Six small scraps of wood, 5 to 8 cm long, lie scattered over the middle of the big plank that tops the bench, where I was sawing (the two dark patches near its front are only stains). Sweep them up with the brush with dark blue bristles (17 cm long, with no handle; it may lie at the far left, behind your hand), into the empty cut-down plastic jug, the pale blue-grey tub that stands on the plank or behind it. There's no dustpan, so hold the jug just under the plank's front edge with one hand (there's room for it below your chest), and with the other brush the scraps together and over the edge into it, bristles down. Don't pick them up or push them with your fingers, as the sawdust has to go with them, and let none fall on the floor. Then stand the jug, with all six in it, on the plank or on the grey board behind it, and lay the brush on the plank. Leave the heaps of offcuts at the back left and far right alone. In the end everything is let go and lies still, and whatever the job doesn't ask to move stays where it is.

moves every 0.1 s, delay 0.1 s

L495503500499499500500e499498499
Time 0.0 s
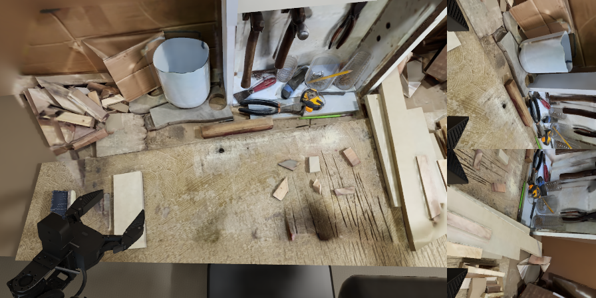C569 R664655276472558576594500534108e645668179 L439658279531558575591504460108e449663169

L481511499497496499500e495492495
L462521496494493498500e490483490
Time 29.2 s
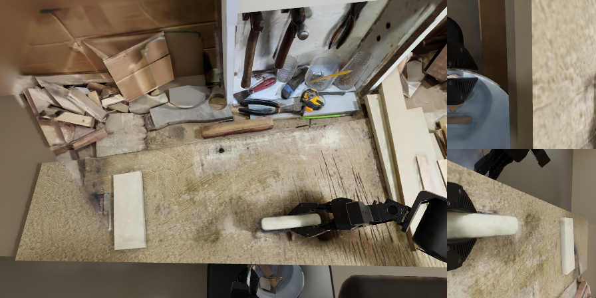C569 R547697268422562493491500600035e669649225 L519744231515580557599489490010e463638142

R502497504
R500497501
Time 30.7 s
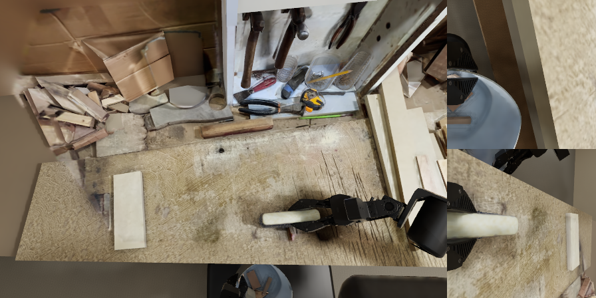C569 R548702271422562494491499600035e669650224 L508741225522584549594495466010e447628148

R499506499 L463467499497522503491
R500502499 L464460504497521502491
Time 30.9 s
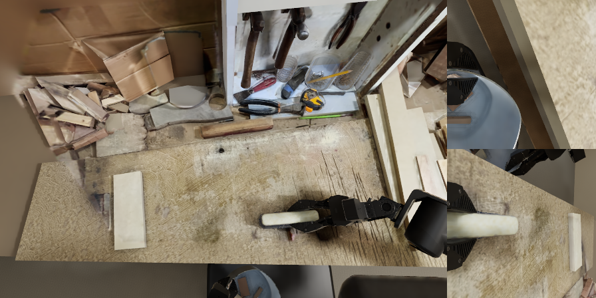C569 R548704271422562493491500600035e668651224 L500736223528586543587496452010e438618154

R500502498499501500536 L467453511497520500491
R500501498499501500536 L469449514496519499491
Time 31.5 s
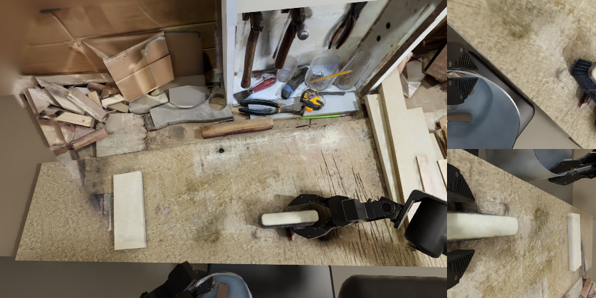C569 R548704271421561493492500600069e669650224 L485705229546586520562485423010e437589160

R523472503 L482439517497511499491
R531461505 L484438518498509499491
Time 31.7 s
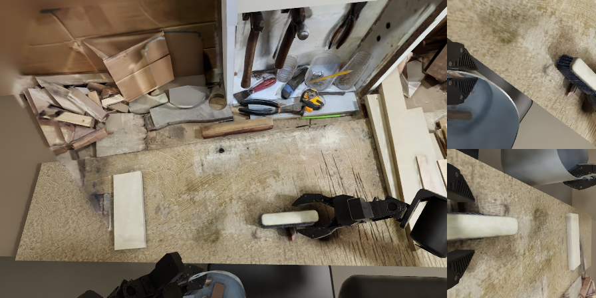C569 R551700270421561493492501600069e671646223 L482693232551585514554480418010e440585159

R530462510e519462493 L485442526500507500491
R525467510e513468494 L483447535501505501491e490492515
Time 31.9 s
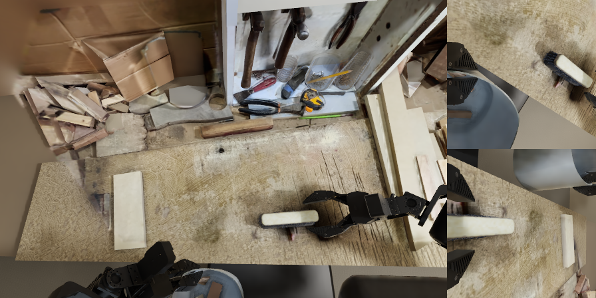C569 R557692272421561493492501600069e676638222 L480680236554584509549477416010e442583159

R515477507 L483460547503502503491e478497527
R510485506 L482472556505499504491
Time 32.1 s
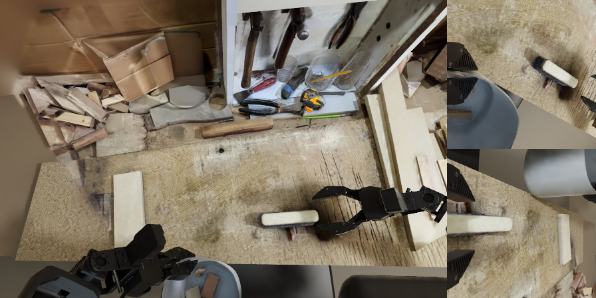C569 R561686273421561493492501600069e678633221 L477670244554583508547478414010e439582162

R504493502 L483484563507497505491
R502498501 L483493565508496506491
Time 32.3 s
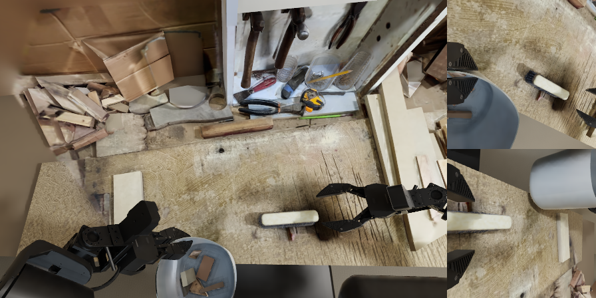C569 R563684274421561493492500600069e679630221 L474665256552584513549483414010e433583170

L486498558508496505492
L487499553507495504492
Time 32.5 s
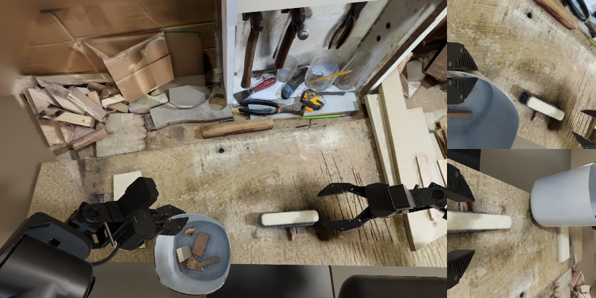C569 R563684274421561493492500600069e679629221 L471664269548585519552490415009e427585178

L489501541505496503492
L491503533504497503492
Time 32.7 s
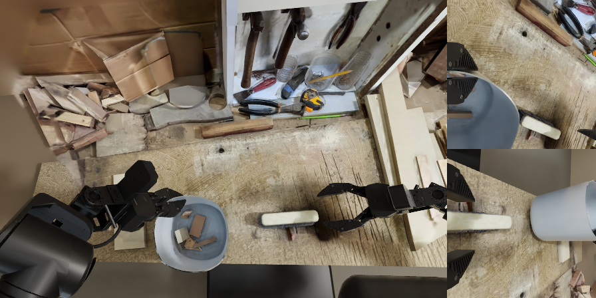C569 R563684274421561493492500600069e679629221 L469665279546585525554495416009e424587184

L494510523503497503492
L495515517502498502492
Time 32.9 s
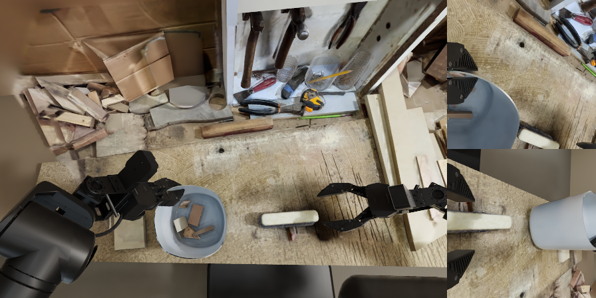C569 R563684274421561493492500600069e679629221 L468666285544585528556499417009e421589188

L497516507e495511507
L499514501e497508503
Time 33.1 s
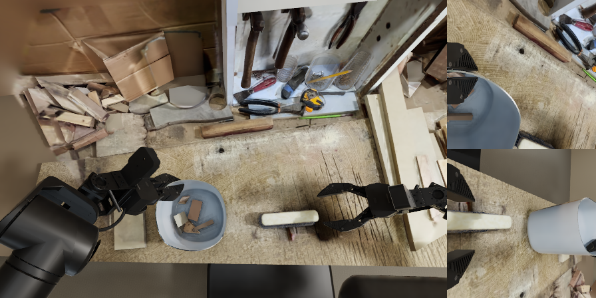C569 R563684274421561493492500600069e679629221 L467668288542586530557501418009e420591191

L501510497
L502507495
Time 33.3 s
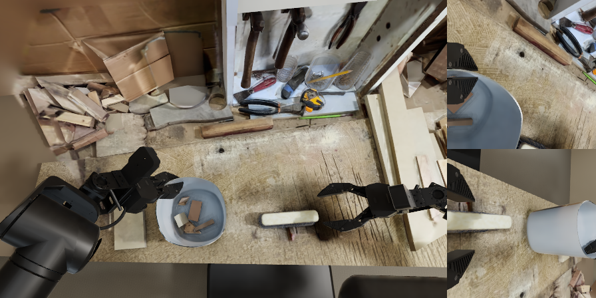C569 R563684274421561493492500600069e679629221 L467670289542585531557502418009e420592191

L501506495
L501505495
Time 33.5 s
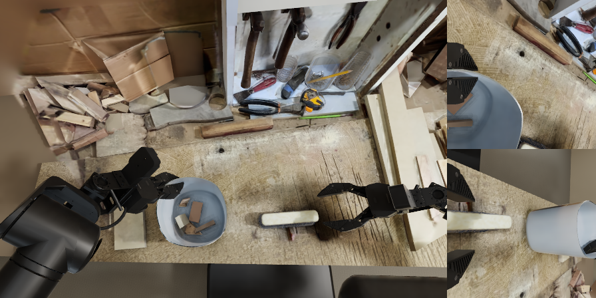C569 R563684274421561493492500600069e679629221 L467670289542585531557502418009e420592191

L501505495
L501505495
L501505495
L501505495
L501505495498500500528
L501505495498500500528
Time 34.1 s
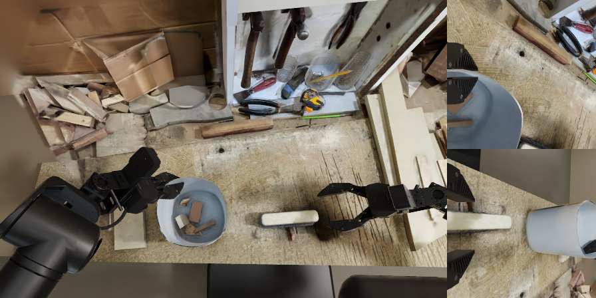C569 R563684274421561493492500600069e679629221 L467670289542585531557502418010e420592191

L500504496499500500524
L499500500500500500510
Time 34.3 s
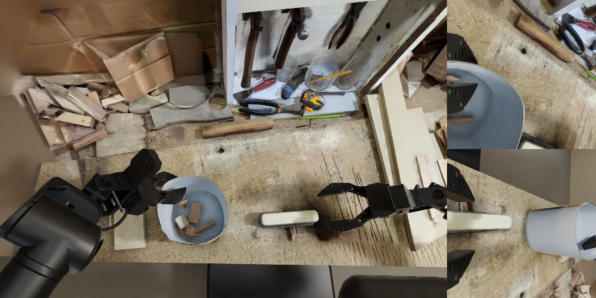C569 R563684274421561493492500600069e679629221 L467671288542586530557500418030e420592191

L495492498500500500505
L491485496
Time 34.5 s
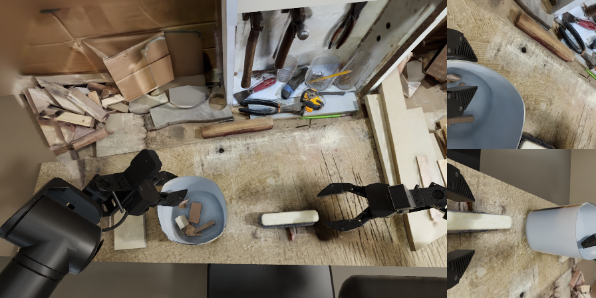C569 R563684274421561493492500600069e679629221 L467671287543586529557499418036e420592191

L483470493501499501505
L479458489501500500505
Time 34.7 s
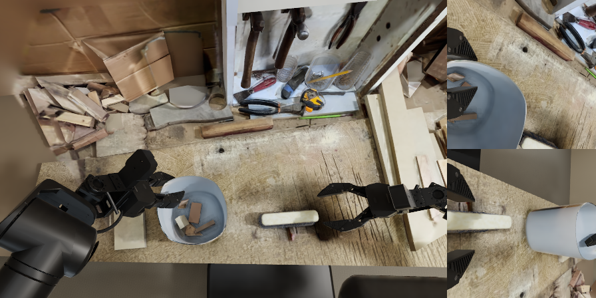C569 R563684274421561493492500600069e679629221 L465668285543586528557499418037e421591188

L478458491502500501506
L481464493502499501505
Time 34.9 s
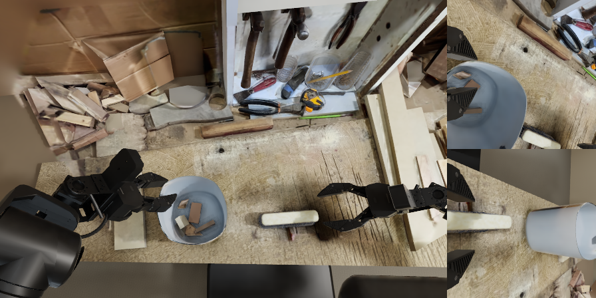C569 R563684274421561493492500600069e679629221 L461659283543586528557498418040e423588184

L487475495
L491483498
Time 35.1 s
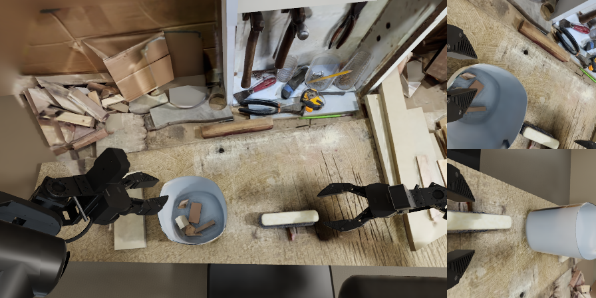C569 R563684274421561493492500600069e679629221 L458653281543586528557499418043e425586181

L496492500
L498496502
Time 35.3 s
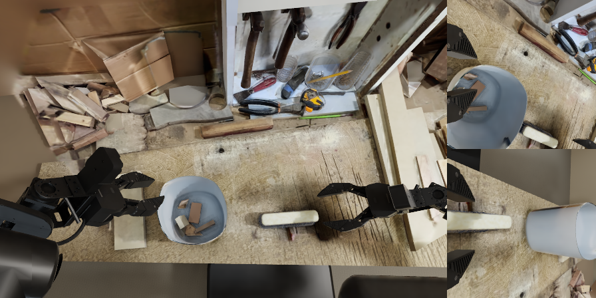C569 R563684274421561493492500600069e679629221 L457651280543586529557499418044e426585179

L499498501
L499498501
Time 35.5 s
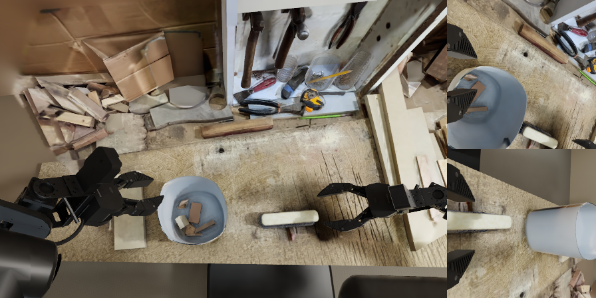C569 R563684274421561493492500600069e679629221 L457650280543586529557499418044e426585179

hold
hold
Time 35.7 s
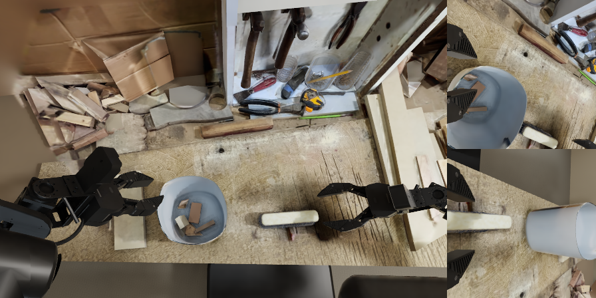C569 R563684274421561493492500600069e679629221 L457650280543586529557500418044e426585179

hold
hold
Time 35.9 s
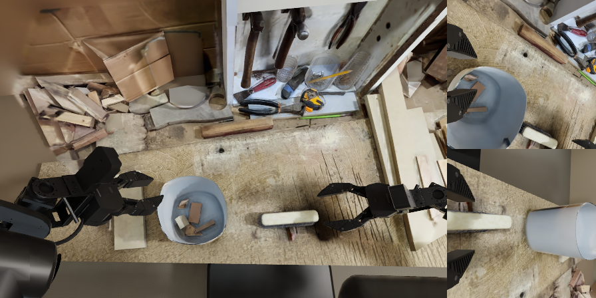C569 R563684274421561493492500600069e679629221 L457650280543586529557500418044e426585179

hold
hold
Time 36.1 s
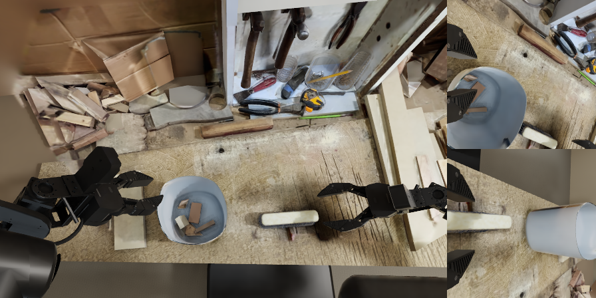C569 R563684274421561493492500600069e679629221 L457650281542586529557500418044e426585179

hold
hold
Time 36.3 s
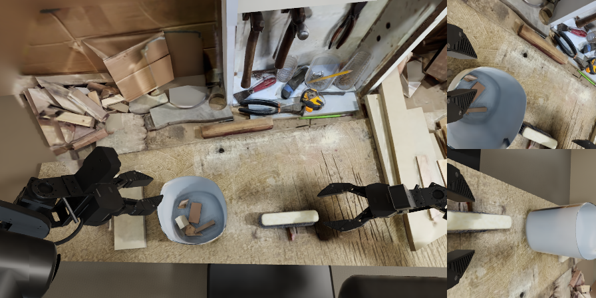C569 R563684274421561493492500600069e679629221 L456650281542586530557500418044e426585179

hold
hold
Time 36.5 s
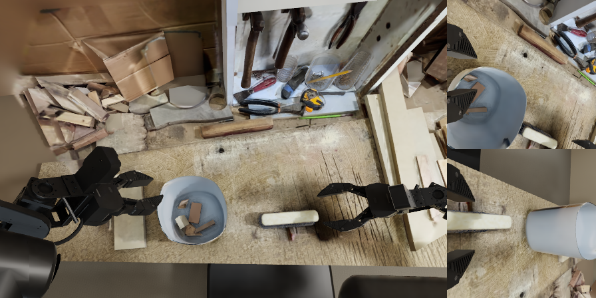C569 R563684274421561493492500600069e679629221 L456650281542586530557500418044e426585179

done
